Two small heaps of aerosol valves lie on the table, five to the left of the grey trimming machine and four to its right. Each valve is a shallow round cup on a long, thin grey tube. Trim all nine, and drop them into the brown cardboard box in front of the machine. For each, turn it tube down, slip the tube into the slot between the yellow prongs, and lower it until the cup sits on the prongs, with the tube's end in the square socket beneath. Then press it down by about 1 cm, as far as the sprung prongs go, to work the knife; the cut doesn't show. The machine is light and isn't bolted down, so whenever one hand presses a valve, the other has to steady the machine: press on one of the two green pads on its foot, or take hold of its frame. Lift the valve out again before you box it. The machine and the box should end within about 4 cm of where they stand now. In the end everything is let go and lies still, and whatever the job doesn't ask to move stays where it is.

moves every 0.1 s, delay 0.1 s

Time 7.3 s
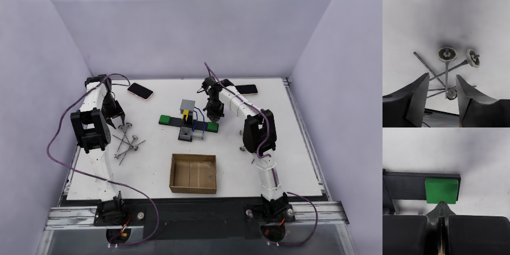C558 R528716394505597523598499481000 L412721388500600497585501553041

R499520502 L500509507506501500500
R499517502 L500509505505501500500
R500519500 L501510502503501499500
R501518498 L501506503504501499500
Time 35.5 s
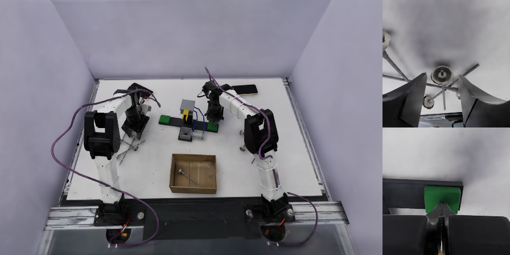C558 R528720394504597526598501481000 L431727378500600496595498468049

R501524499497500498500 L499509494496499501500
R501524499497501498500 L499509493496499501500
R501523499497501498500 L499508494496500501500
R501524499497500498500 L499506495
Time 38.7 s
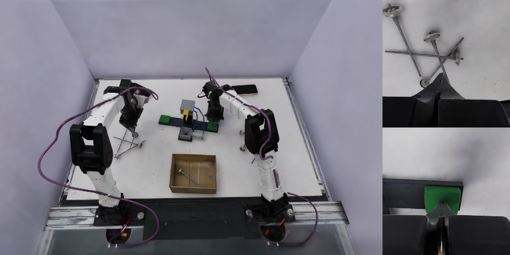C558 R528720394503596527598502481000 L434709375506599513595498470011

L492493499491479501513
L492501497488476501525
L492507494486475501516
L494508492488480501511
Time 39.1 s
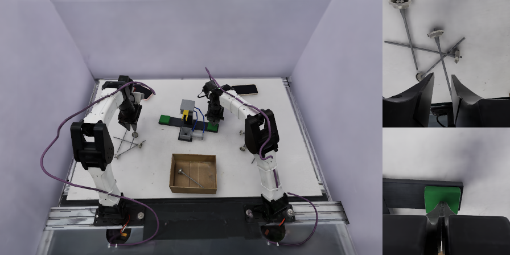C558 R528720394503596527598502481000 L432707376504600507599497489038

L496507494489480501516
L497506495490480502515
L497504498492482501511
L497503498494487501500
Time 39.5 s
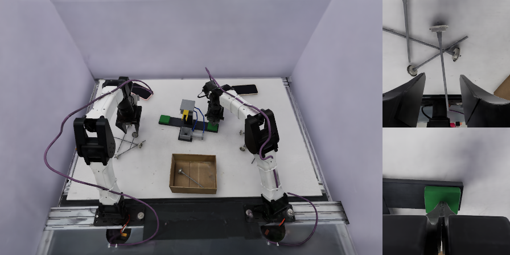C558 R528720394503596527598502481000 L432709374503600498600497506053

L498501497496492501500
L499499499498496501500
L499499500499497501500
hold
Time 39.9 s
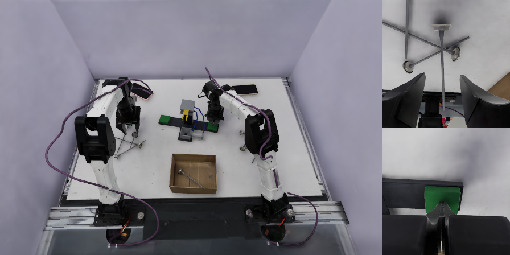C558 R528720394503596527598502481000 L432710373503600495599498512053

hold
hold
hold
hold
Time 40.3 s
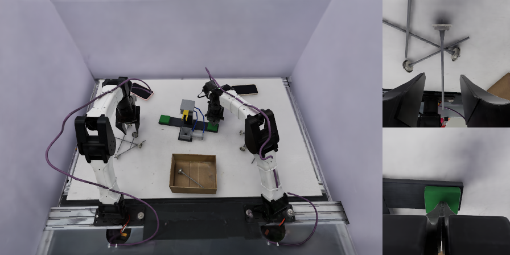C558 R528720394503596527598502481000 L432710373502600494599499514053

hold
hold
hold
L499511499499500499482
L499520498498500499482
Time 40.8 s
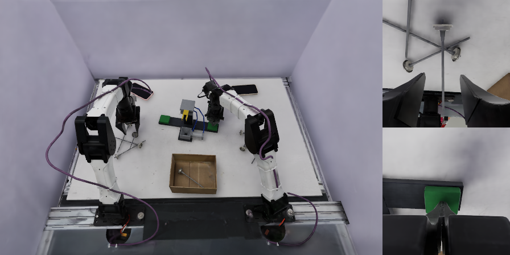C558 R528720394503596527598502481000 L431710373502600494599499514049

L499521498498500499486
L500526498498501499487
L501526500500501499488
L502525501501501499492
